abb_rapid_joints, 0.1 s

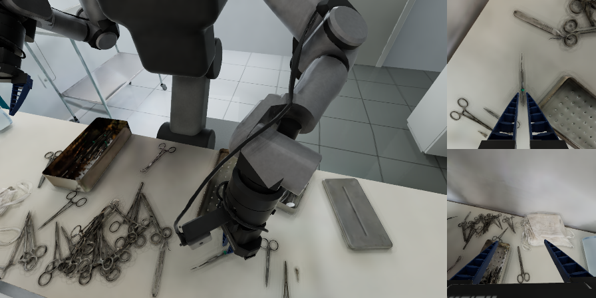R joints 18 -22 -32 -143 124 -71 69, 338 -313 231, 78 21 -59, 28 -96 3, 101. L joints -37 52 -37 -77 -112 -65 -60, 425 288 33, 17 -20 -96, -75 -66 0, 15. Camera 620 328 536, -69 -18 -71, -25 97 0
T_ROB_R: MoveAbsJ [18.3,-21.5,-32.4,-143.0,124.0,-71.3,69.4], vmax, fine, tool0;
T_ROB_R: g_MoveTo 101.0;
T_ROB_L: MoveAbsJ [-37.0,52.3,-37.4,-77.3,-111.6,-65.4,-60.2], vmax, fine, tool0;
T_ROB_L: g_MoveTo 14.9;

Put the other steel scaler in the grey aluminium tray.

T_ROB_L: MoveAbsJ [-38.1,49.2,-38.8,-72.7,-112.8,-63.9,-58.4], vmax, fine, tool0;
T_ROB_L: g_MoveTo 16.1;
